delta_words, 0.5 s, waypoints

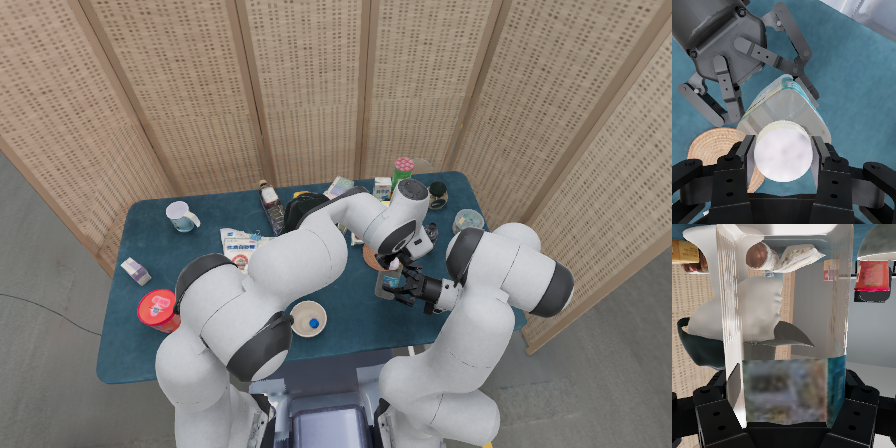R 177 1077 539, -95 0 32, -32 -1 -95, 61. L 174 977 541, -1 100 1, -84 0 -55, 37. Camera 1237, 1 82 57, 100 -1 0

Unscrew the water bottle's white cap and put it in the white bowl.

R right 0 tipaway 0 close 40 L right 1 up 3 near 2 ccw 61 close 37
